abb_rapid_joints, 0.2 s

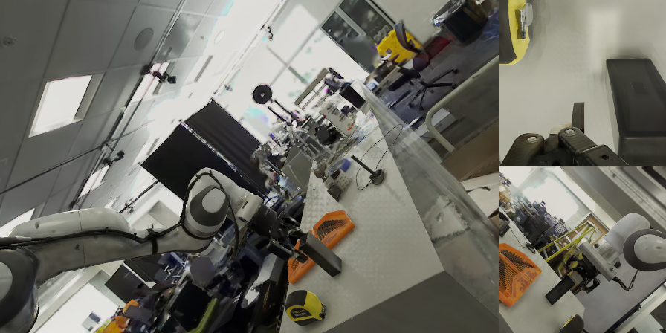R joints 44 14 -30 -116 -2 129 78, 581 125 101, 6 -14 -99, 89 45 -1, 72. Camera 236 -531 408, 54 84 -7, 52 -40 -75
MoveAbsJ [43.9,13.6,-30.1,-116.0,-2.2,128.9,77.7], vmax, fine, tool0;
g_MoveTo 72.4;

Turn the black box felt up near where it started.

MoveAbsJ [35.7,17.3,-27.5,-109.9,14.2,122.9,63.0], vmax, fine, tool0;
g_MoveTo 72.5;
